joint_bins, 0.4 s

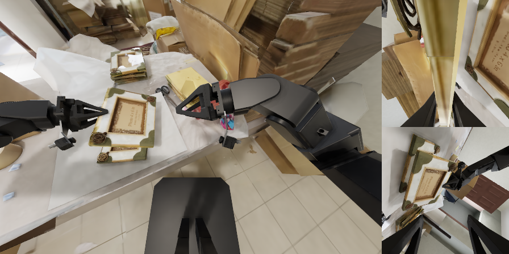R joints -41 30 47 -135 69 41 -44, 388 34 225, 0 94 -34, -50 29 82, 60. L joints 26 -88 -58 107 -35 18 37, 441 314 142, 38 -84 -39, -2 42 -91, 20. Torso joints 94. Base. Camera 217 24 438, 50 -1 -86, 0 -100 2

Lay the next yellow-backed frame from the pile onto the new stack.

128 128 128 128 128 128 128 153 119 127 117 110 117 150 130 149 128 128 128 128
